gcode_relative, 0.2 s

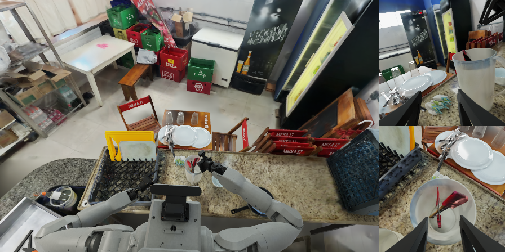R 524 -116 354, 58 47 -66, 63 -78 0, 39. L 446 179 281, 72 -68 9, -66 -72 -22, 44. Camera -52 -39 1439, 64 1 -77, 5 -100 3

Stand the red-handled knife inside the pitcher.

M2
